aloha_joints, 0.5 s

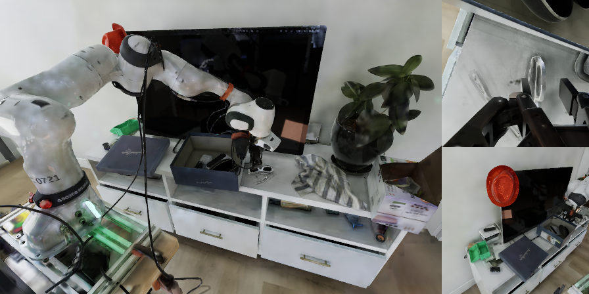R joints 5 72 -51 -88 81 120 -21, 575 -355 271, 16 17 -97, 80 55 23, 37. Camera -174 -631 906, 71 42 -56, 48 -88 -5
[0.093, 1.261, -0.886, -1.528, 1.422, 2.093, -0.359, 0.42]

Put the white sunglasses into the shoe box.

[0.041, 1.326, -0.837, -1.435, 1.443, 2.144, -0.335, 0.43]
